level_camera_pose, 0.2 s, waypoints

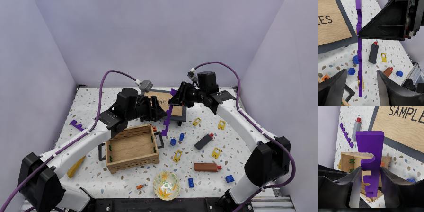R 76 612 512, -68 52 52, 70 67 24, 32. L 17 602 444, 72 38 59, 69 -50 -52, 49. Camera 871, 2 78 62, 100 -2 0
R519653378432552552570567524032 L504650361572538559569450448049

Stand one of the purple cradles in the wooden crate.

R519651378432551552570567526000 L504650361572538559569450448048
